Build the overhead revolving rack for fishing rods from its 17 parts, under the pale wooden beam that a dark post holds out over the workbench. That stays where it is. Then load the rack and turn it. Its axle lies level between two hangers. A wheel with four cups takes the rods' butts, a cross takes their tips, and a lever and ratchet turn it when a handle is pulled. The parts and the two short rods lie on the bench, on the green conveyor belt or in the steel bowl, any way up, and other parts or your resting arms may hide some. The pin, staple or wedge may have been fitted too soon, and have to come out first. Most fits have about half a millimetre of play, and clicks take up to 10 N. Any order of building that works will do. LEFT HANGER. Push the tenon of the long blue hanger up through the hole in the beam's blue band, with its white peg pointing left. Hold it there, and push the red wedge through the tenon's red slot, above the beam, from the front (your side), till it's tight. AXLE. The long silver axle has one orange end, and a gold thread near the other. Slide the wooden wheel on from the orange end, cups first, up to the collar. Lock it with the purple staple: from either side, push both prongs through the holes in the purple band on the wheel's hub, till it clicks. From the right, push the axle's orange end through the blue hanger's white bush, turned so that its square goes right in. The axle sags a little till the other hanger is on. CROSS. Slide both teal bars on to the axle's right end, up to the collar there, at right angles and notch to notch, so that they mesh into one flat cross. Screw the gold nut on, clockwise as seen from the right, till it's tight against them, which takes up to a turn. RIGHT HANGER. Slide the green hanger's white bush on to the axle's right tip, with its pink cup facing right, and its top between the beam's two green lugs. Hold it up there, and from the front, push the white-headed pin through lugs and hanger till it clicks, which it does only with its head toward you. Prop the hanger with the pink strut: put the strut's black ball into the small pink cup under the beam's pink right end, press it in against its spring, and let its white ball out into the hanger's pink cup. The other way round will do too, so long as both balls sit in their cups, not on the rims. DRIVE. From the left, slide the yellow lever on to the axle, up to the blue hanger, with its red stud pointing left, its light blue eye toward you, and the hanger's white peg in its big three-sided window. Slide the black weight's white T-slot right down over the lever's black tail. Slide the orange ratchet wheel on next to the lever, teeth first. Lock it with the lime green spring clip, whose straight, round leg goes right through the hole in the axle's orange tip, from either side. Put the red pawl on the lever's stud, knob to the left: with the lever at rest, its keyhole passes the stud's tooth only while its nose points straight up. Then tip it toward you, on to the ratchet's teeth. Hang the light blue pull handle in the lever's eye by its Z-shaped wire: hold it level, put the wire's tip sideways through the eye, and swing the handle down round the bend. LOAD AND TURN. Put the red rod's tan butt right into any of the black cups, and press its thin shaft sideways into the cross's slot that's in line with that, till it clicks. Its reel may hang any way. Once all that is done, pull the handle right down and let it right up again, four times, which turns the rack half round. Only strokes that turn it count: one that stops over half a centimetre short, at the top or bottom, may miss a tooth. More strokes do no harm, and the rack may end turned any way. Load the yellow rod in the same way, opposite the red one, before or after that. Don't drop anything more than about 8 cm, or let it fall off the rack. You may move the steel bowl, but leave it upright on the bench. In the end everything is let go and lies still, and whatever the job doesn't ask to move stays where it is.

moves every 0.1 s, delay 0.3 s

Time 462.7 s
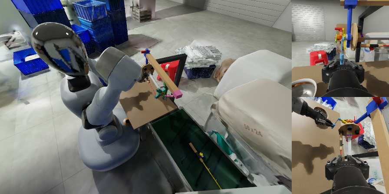C549 R503664434532575557576444531021e483553317 L482694489592518535536498407015e345628489

L503491501
L502495501
L498504500
L496509499
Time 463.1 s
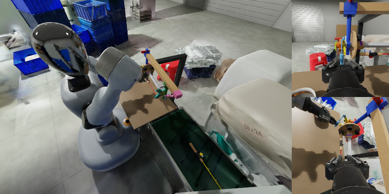C549 R503664434532575557576444531021e483553317 L484685489592518535536498407015e344623488

L494515499
L494516499
L495511500
L497511500
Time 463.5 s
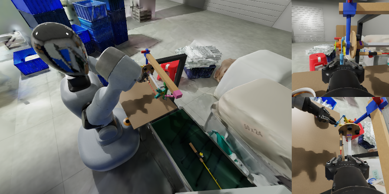C549 R503664434532575557576444531021e483553317 L484687489592517535535498406015e344624488

L499513500
L498517500
L498517501
L498518501
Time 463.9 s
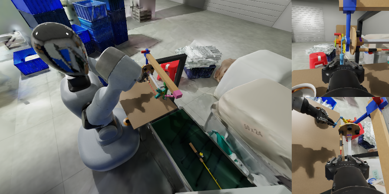C549 R503664434532575557576444531021e483553317 L482691488592517535535498406016e344627489

L498512501
L500512502
L502513502
L503516502
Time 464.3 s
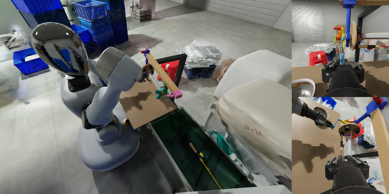C549 R503664434532575557576444531021e483553317 L482697488592517535535498406016e345631489

L503516503
L502512502
L503512503
L505513503
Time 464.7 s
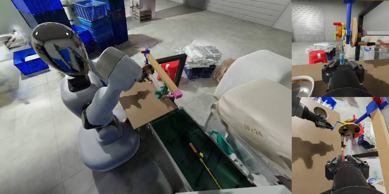C549 R503664434532575557576444531021e483553317 L483701489592517535536498407016e346636489

L503510503
L501504502
L499503501
L494492499
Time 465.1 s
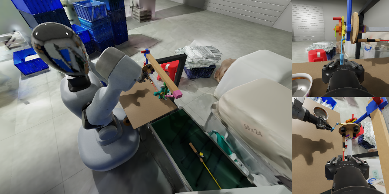C549 R503664434532575557576444531021e483553317 L485706489592517535536498407015e347640489

L489480497
L491467497
L495459498
L502461500
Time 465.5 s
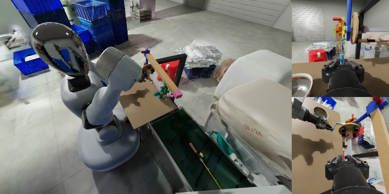C549 R503664434532575557576444531021e483553317 L484704489592517535536498407015e347638489

L507466500
L507476501
L507482502
L504491502
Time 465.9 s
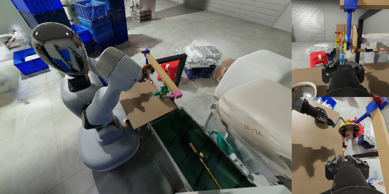C549 R503664434532575557576444531021e483553317 L482690489592518535536498407015e344626488

L501495501
hold
hold
hold
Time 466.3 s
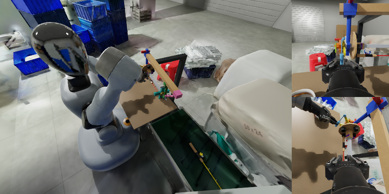C549 R503664434532575557576444531021e483553317 L485685489592517535536498407015e344623488

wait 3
L498505499
L496510498
L495515498
L494517498
L495513499
L497514500
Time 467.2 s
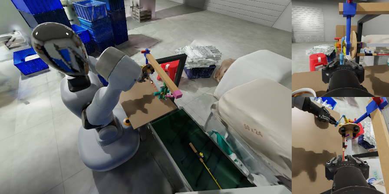C549 R503664434532575557576444531021e483553317 L484686489592517535535499406016e344624488

L499515500
L498519500
L498520500
L498520500
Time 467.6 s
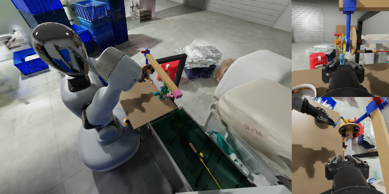C549 R503664434532575557576444531021e483553317 L483691489592517535535499406016e344626489

L498514500
L500514501
L502516501
L502519502
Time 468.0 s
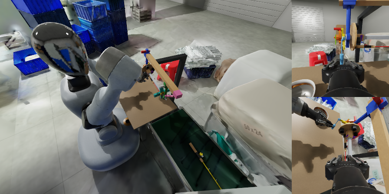C549 R503664434532575557576444531021e483553317 L482696488592517535535498406016e345631489

L502519502
L501514501
L503514501
L505515502
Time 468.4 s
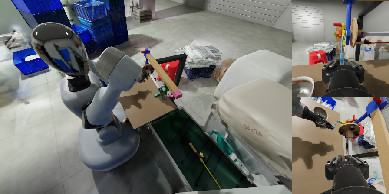C549 R503664434532575557576444531021e483553317 L483701489592516535536498407016e346636489

L503512502
L501506501
L500504500
L495493498
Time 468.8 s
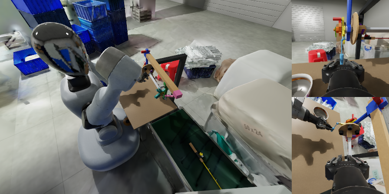C549 R503664434532575557576444531021e483553317 L485705489592517535536498407016e347640489

L489481496
L491468496
L495461496
L502463498
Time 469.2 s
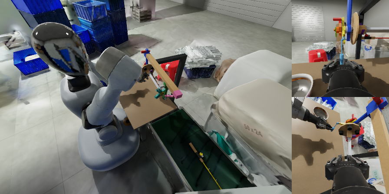C549 R503664434532575557576444531021e483553317 L484703489592517535536498407016e347638489

L507468500
L507478501
L506484501
L503494500
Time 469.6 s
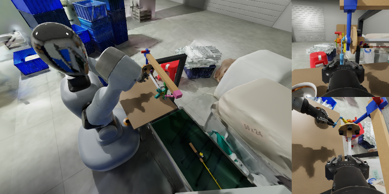C549 R503664434532575557576444531021e483553317 L482690489592518535536498407016e344625488

L502498500
L499505499
L496510498
L494515498
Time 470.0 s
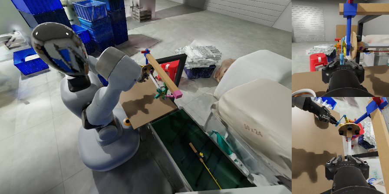C549 R503664434532575557576444531021e483553317 L484685489592518535536498407016e344623488

L494517498
L496513499
L497513499
L498515500
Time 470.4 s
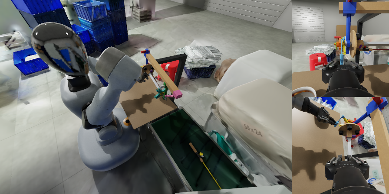C549 R503664434532575557576444531021e483553317 L483688489592517535535499406016e344624488

L498519500
L498520500
L498520500
L498515500
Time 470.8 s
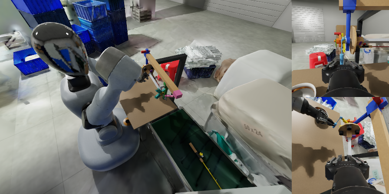C549 R503664434532575557576444531021e483553317 L482692488592516535535498406016e345627489

L500514501
L502516501
L502519502
L502519502
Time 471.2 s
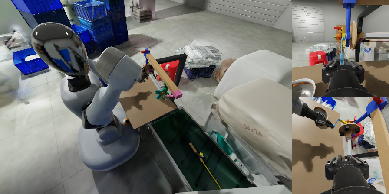C549 R503664434532575557576444531021e483553317 L482697488592517535535498406016e345632489

L501514501
L503514502
L505516502
L503513502
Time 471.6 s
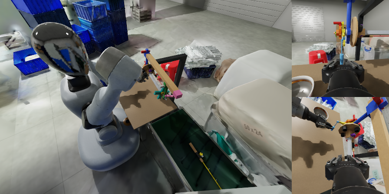C549 R503664434532575557576444531021e483553317 L484702489592516535536498407016e346637489

L501506501
L500504500
L494493498
L489482496
